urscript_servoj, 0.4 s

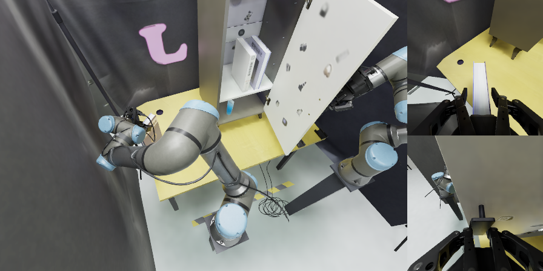R joints -46 -48 -130 -55 114 -28, 258 -165 522, 13 69 -71, 98 -18 0, 31. L joints -46 -120 -96 -54 52 91, 659 595 248, 42 -47 -77, -74 -67 1, 62. Camera -84 528 1173, 50 -20 -84, -36 -93 0
servoj([-0.8103, -0.8368, -2.2719, -0.9617, 1.9963, -0.4938]) # right
rq_move(164) # right
servoj([-0.8056, -2.1002, -1.6831, -0.9352, 0.9077, 1.5905]) # left
rq_move(75) # left

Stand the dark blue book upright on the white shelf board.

rq_move(254) # right
servoj([-0.8057, -2.1012, -1.6838, -0.9332, 0.9082, 1.5905]) # left
rq_move(85) # left
